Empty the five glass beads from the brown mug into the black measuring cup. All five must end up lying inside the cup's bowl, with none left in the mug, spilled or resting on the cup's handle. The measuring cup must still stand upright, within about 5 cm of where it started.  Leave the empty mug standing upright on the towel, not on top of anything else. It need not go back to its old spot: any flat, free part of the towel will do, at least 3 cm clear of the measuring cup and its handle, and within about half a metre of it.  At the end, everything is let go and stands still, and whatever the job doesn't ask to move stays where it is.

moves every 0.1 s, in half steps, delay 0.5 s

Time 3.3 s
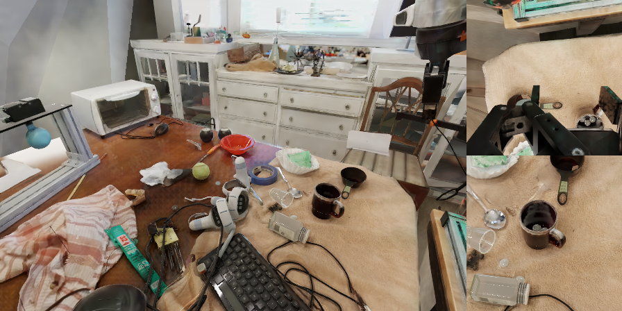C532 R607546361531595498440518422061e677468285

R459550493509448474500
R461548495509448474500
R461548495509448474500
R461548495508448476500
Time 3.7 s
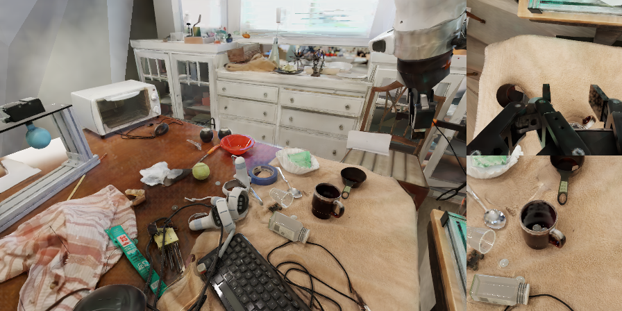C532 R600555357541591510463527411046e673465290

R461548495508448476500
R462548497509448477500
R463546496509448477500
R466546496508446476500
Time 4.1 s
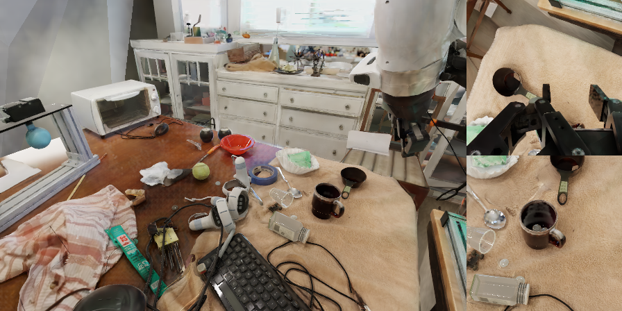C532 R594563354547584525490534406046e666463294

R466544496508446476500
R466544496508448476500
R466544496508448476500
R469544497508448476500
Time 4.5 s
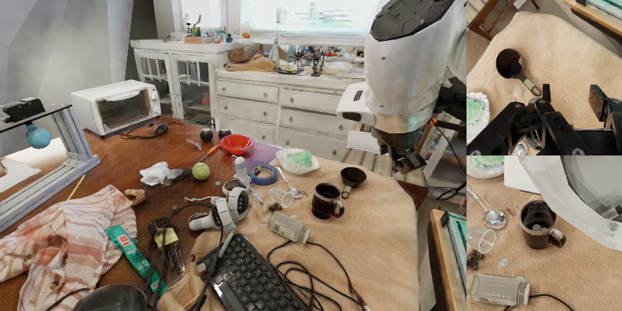C532 R588570352549577541518537409046e659461297

R469544497508448476500
R472542497508448476500
R472542497508448476500
R473540496508448476500
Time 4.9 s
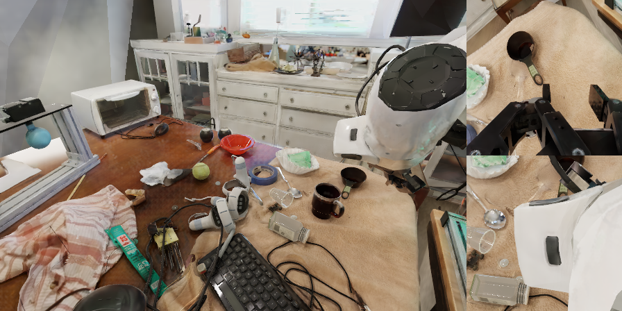C532 R584577350545569556545537418046e652460300

R475540495508448476500
R476540497506448477500
R479540497506448477500
R480538499506448477500
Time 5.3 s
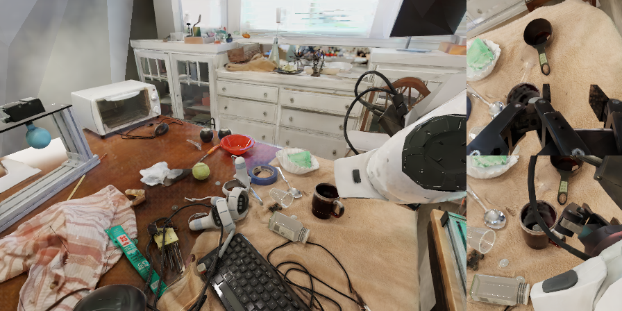C532 R580584349537562569568533434046e644460302

R482538498508448476500
R483538497508448476500
R485536496506452477500
R488526496503464483500
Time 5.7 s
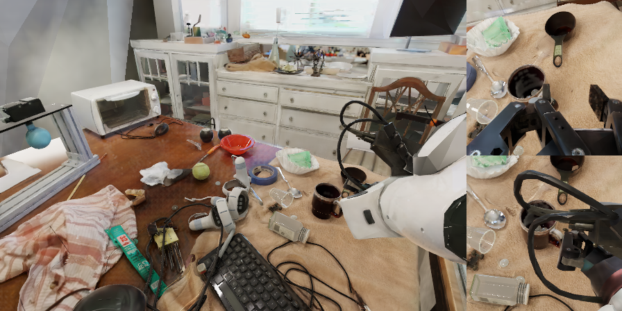C532 R577590348525555580586525455046e638461303

R489520498503468486500
R487516499504470488500
R488516501504468488500
R492514498502474489500
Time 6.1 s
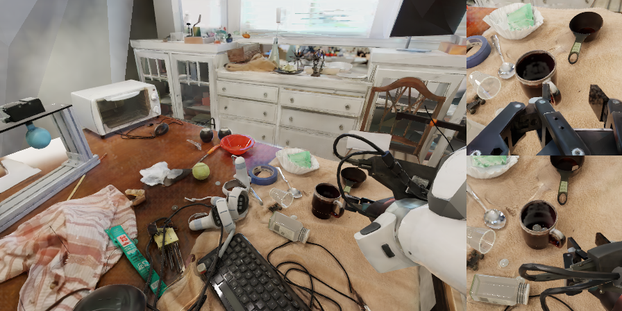C532 R575595348511549586597515479046e633461304

R493516500502474489500
R492516498504472488500
R492512498503476491500
R494508499501484494500
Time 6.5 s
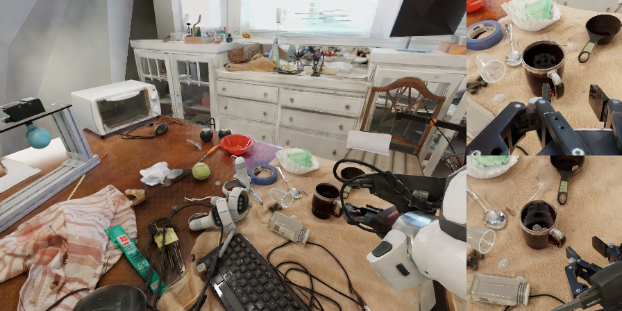C532 R574599348501547588600508495046e629462305

R493504497501490497500
R492500498499494498500
R492498498
R492498498
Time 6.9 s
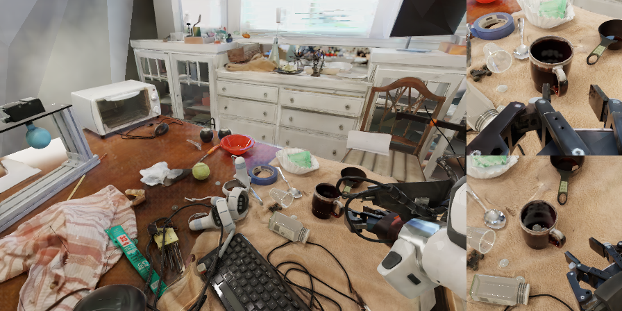C532 R574602348493545589600502507046e628462306

R493496500
R496496501
R497496502
R499496503
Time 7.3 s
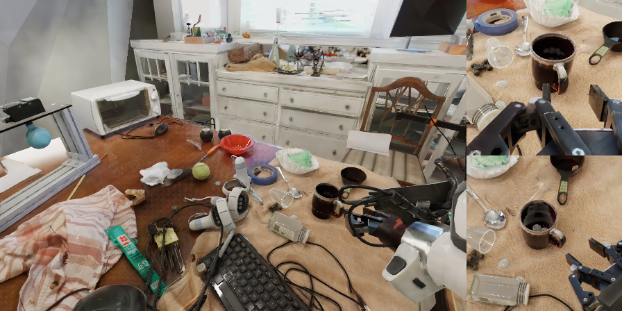C532 R574603348490545589599500511046e627463306

R499496503
R499496503
R501496502
hold
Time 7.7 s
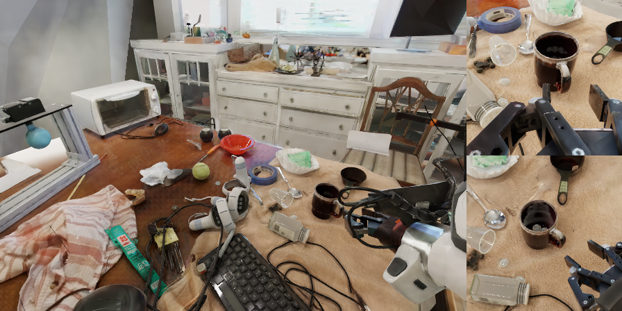C532 R573603347489546588599500512046e627463306

R504500502
R504500502
R504502502
hold
hold
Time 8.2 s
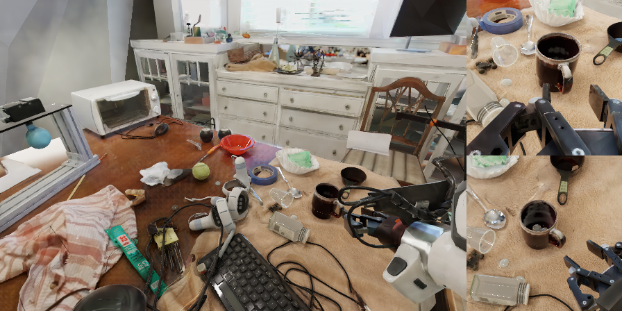C532 R573602347489546588599500513046e627463306

hold
R504526517498492501500
R506552530498484501500
R509558532497484502500
R512574540495484503500
R505580547495484503500
R502572542495488503500
R495556547495494503500
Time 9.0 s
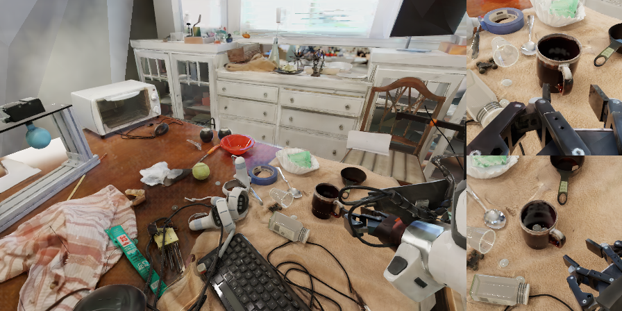C532 R573603349486545588599500516046e627463307

R486536548
R478520536
R478514524
R481514508
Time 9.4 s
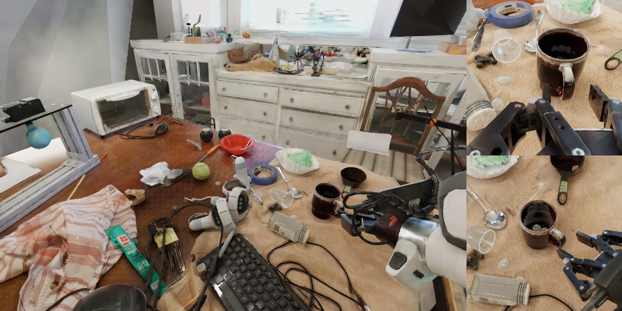C532 R574610356477546586597500526046e621465312

R484514501
R486512497
R487510499
R488506496499502503460
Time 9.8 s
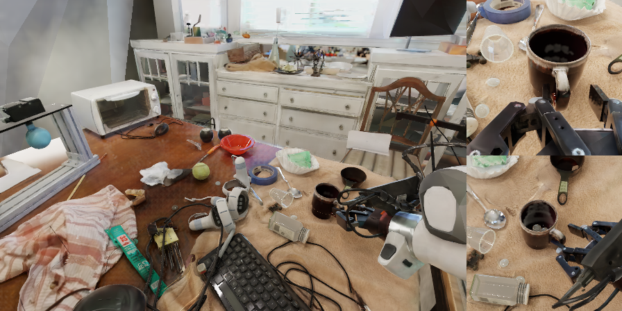C532 R575614363475547585596500528046e617467317

R488502493499502503460
R488502493499502503460
R488502493499502503468
R489502495499502503477
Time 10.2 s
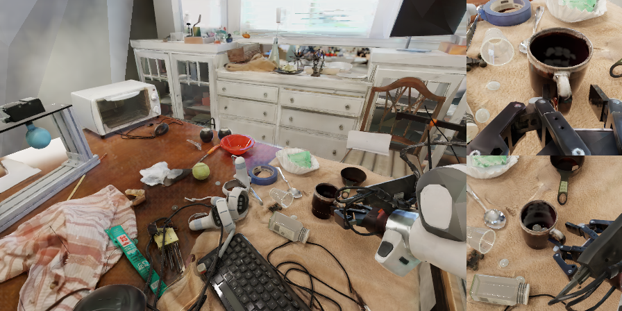C532 R574614363475547585596500528046e617467318

R489502495499502503486
R488476493496504498486
R489450491493506493486
R487424487484516484490
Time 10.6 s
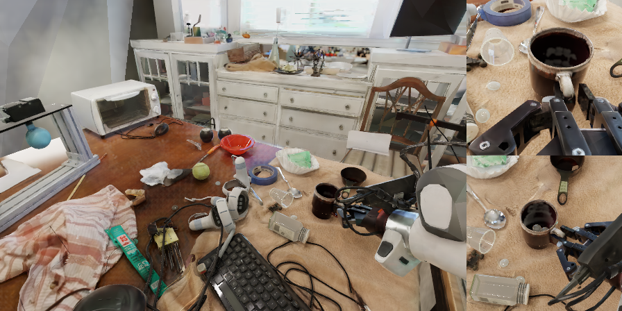C532 R574614363475547585596500528019e617467318

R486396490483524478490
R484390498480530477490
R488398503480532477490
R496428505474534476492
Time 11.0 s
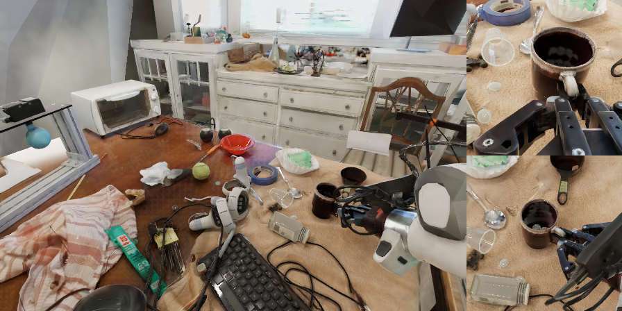C532 R573614363477548584596500526015e619466317

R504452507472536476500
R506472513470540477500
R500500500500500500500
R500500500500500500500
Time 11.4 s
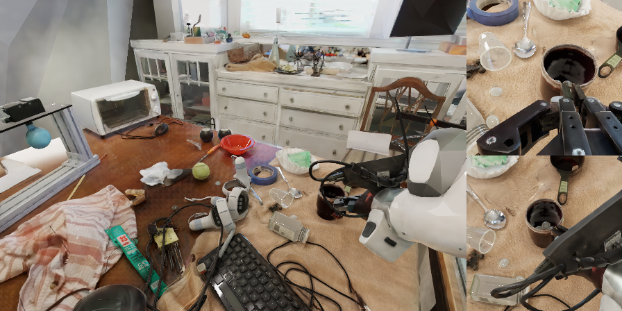C532 R571603361495559581599491513004e632462310

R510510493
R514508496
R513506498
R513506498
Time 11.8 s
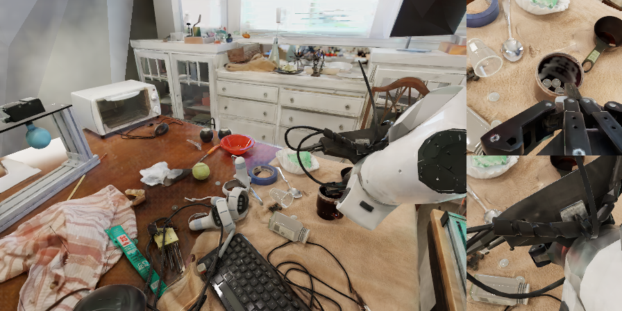C532 R568593361513569571599485497000e640460306

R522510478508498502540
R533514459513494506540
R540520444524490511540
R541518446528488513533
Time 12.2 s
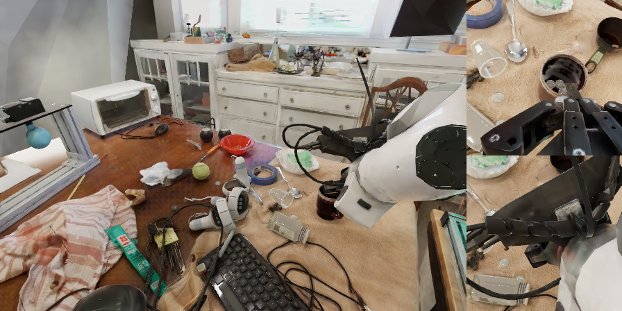C532 R568594360511569572599485499000e640460306

R539514457529488512524
R527504479523492509515
R519506492523492509506
R513510498523492509500
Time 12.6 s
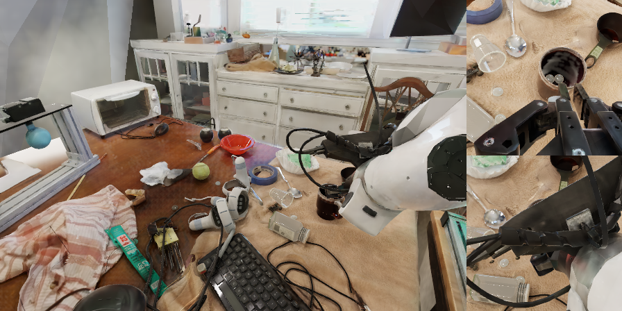C532 R570596355508567574599488500022e640460305

R512514497523492509500
R510520493519494507500
R507516496515494504500
R504516499515494504500
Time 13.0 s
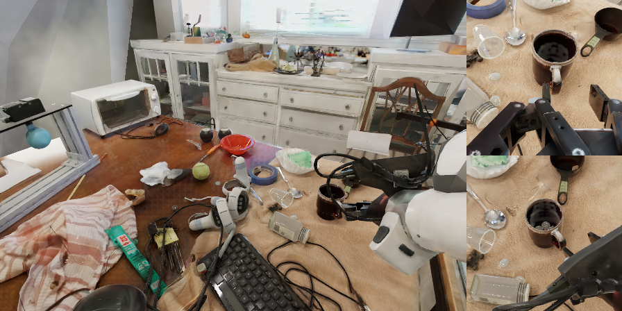C532 R574598348501560580600492504046e640460303

R502516503516494506500
R501518504519494507500
R501518502516494506500
R498516501512494504500
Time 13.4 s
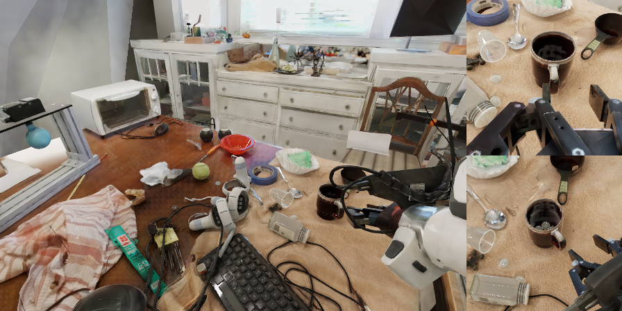C532 R576600347497554584600496507046e637461303

R494510502508496502500
R491504504508496502500
R489498505507496503500
R489498505507496503500
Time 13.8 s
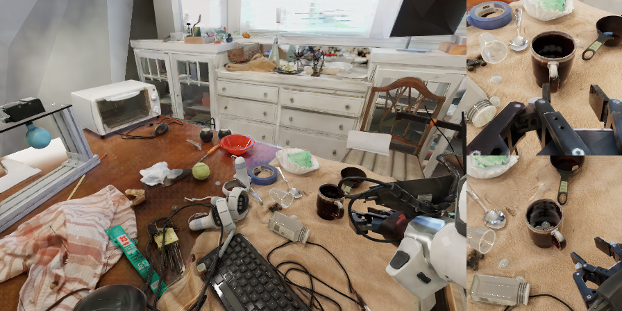C532 R577602347493549587600499508046e631462304

R491498504507498503500
R492500503
R496502501
R497502499
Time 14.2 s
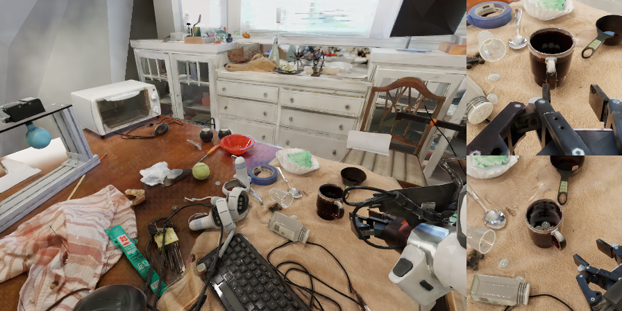C532 R577604346493548588600499509046e628462305

hold
hold
hold
hold
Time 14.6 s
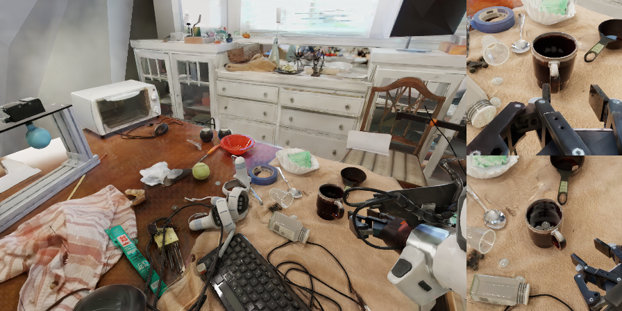C532 R576603347491545589599500510046e627463306

hold
R494524516496504498500
R487548531492510496500
R483564547491514494500
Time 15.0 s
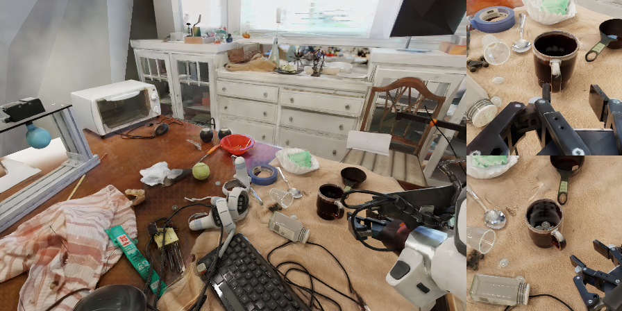C532 R576604347491545589599499510046e625463307

R486572558490516492500
R489568555490516492500
R495556542491512494500
R497538536493508497500
R498524530496504498500
R501514531
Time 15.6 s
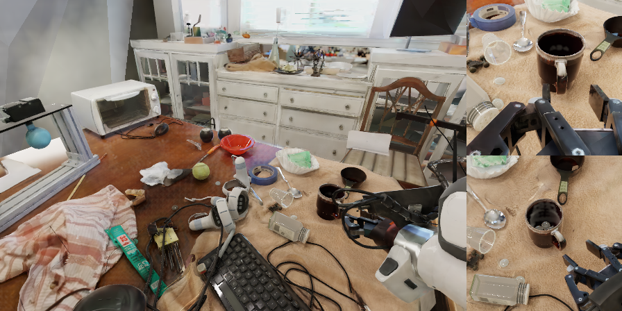C532 R574607350493546588600499508046e620465310

R502510528
R503508527
R503510519
R503510515
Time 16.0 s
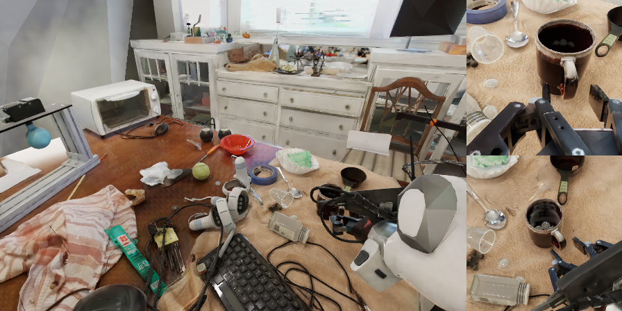C532 R572614357499549587600497503046e612469316

R503510512494502499500
R504510509494502499500
R506510508494502499500
R506508506494502499500
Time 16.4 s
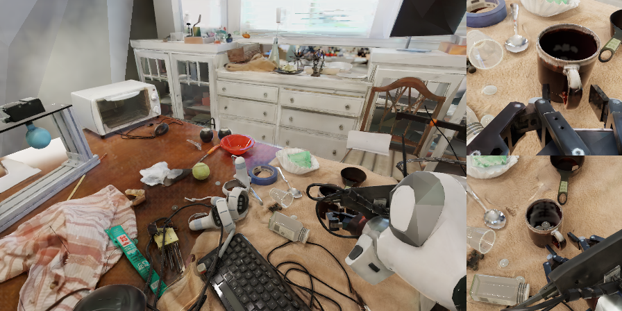C532 R572614360499548588600497503046e611469318

R505506504494502499500
R504502502494502499460
R506498501494502499460
R506498501494502499460
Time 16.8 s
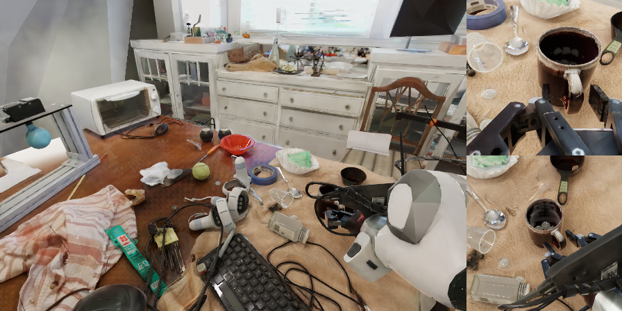C532 R572614361499548588600497503046e611470318

R506498501494502499468
R506498501494502499477
R506498501494502499486
R506498501494502499486
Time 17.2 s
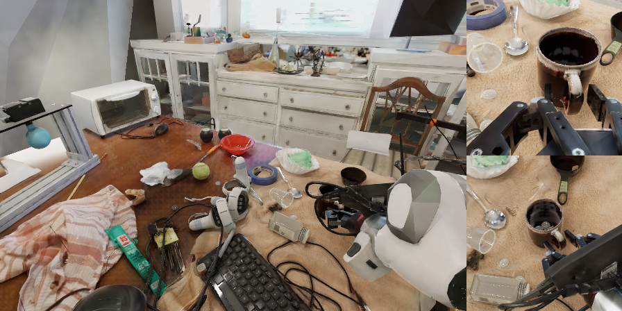C532 R572614361499548588600497503038e611470318

R507500500494502499486
R507500500
R508500497
R508500497
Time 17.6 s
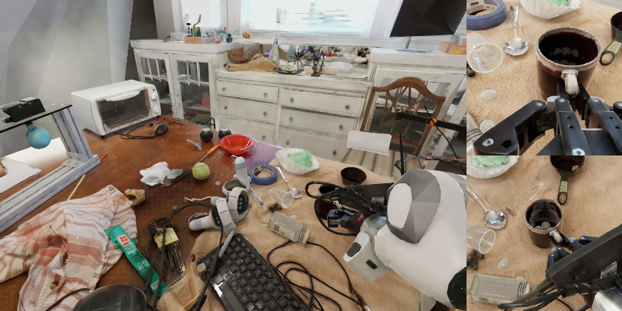C532 R572614361499548588600497503015e612469318

R508502497
R508502497
R506502498
R506502498
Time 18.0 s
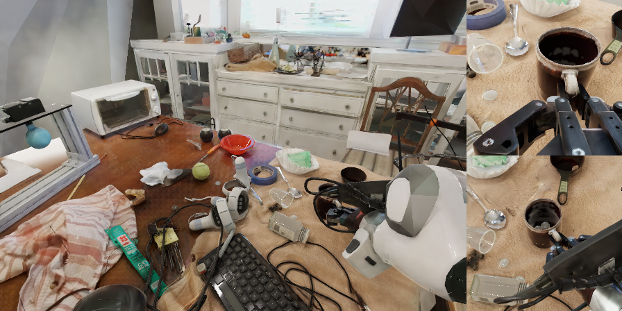C532 R571614362499550587600498503015e613469318

R506502498
R503502498
R503502498
R503502498
R503502498
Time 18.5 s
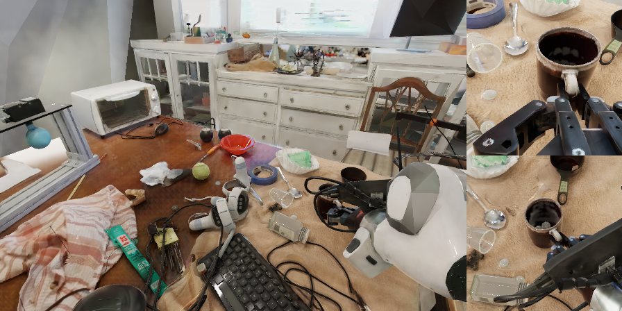C532 R572614362499550586600497503015e614468318

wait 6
R500476500497502495490
R499450498493504493490
R491420497484514487490
R478392500478522486490
R466384511474526486490
R457388519473528489490
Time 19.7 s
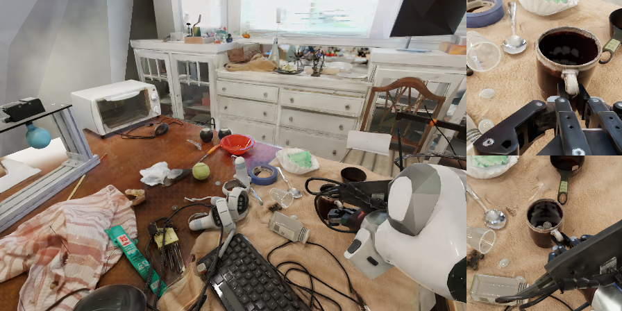C532 R573614361500550586600496502015e614468317

R461410528472528490490
R467430534472532490490
R474450544472534490490
R477458549474538491490
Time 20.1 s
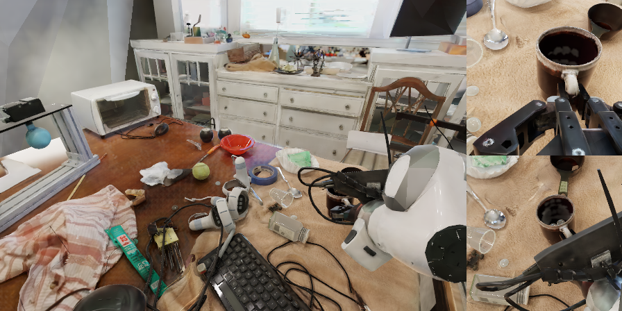C532 R576608358515558580599486491015e622465314

R479466555476540492490
R480474557478542493490
R482480560477544494490
R483484562477544494490
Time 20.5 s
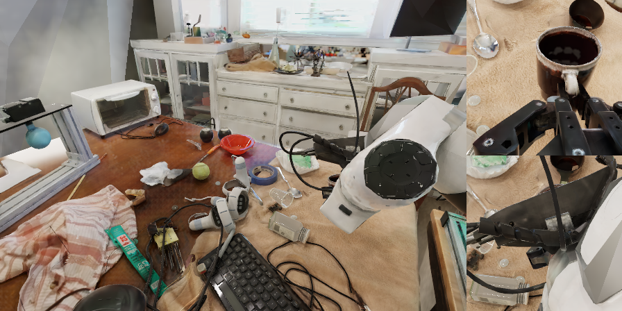C532 R573598359532569565595478477015e631462311

R485484568476544497490
R487482571477544498490
R491482573477544498490
R497482574477544501490
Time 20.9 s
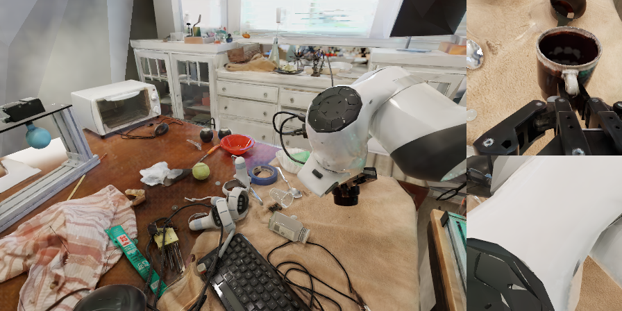C532 R573595363545577546587472460015e630462315

R501482577475544502490
R505482579476544504490
R508482581477544506490
R511484582476544507490
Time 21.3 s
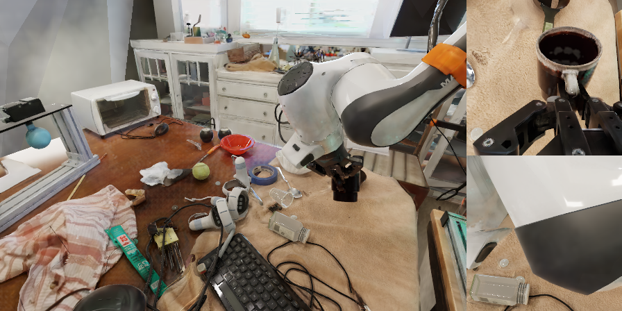C532 R574594370553582523576466445015e625464321

R516486581475542509490
R521486582476542511490
R527488583476542514490
R530488581476540514490
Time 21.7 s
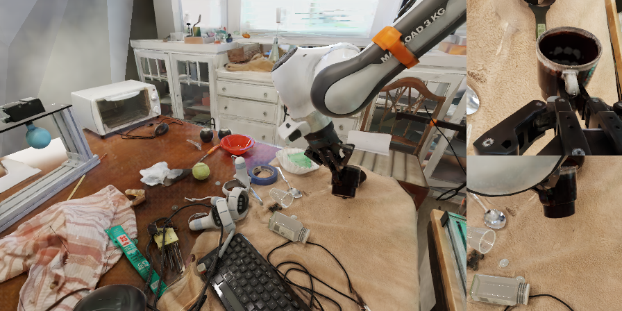C532 R575594378553585498562460433015e623467328

R535490580476538518490
R534492576476534518490
R526490560481524515490
R524490551483518514490
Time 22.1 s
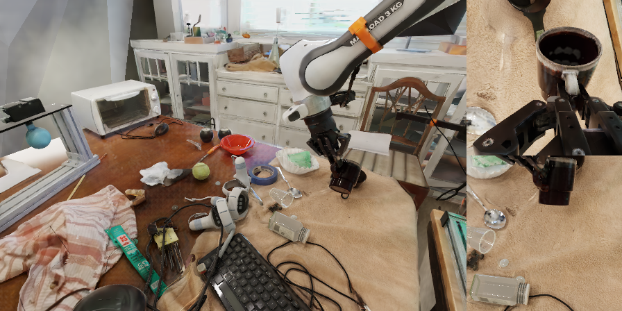C532 R579594386543587476548455425015e624469336

R520490544486514514490
R519490540486512514490
R521490539486512512490
R518488534490506507490
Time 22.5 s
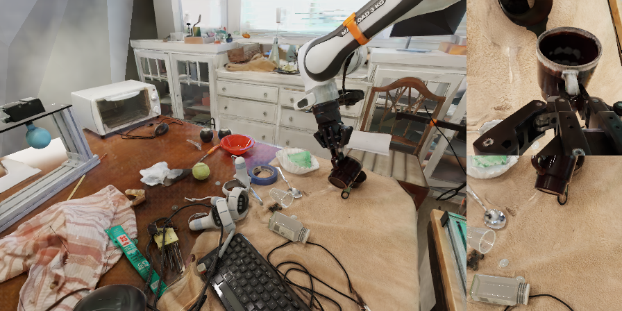C532 R584595396527587458537451421015e626471342

R516490530491504508490
R513490527489502509490
R515490526487502513490
R521490527487502513490
